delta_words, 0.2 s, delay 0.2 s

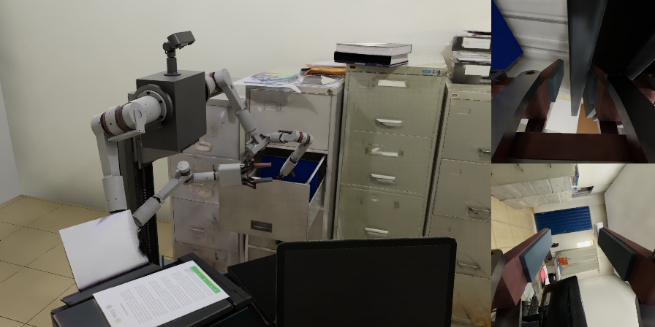R 90 622 1605, 100 -9 0, -9 -99 -12, 55. L 140 860 2059, -46 82 34, -35 18 -92, 25. Camera 1007, 0 34 94, 100 0 0

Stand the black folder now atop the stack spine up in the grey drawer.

R right 0 open 1 L right 7 up 104 near 14 tipnear 1 tipleft 1 open 1
